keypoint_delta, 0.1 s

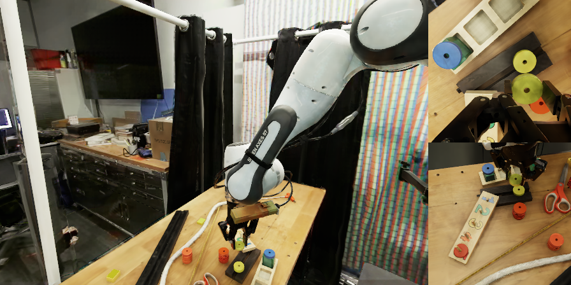R 70 500 589, 2 100 -4, -94 0 -34, 36. Camera 597, -1 24 97, 100 3 0

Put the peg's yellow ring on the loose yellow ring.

R501518477463500497530500521
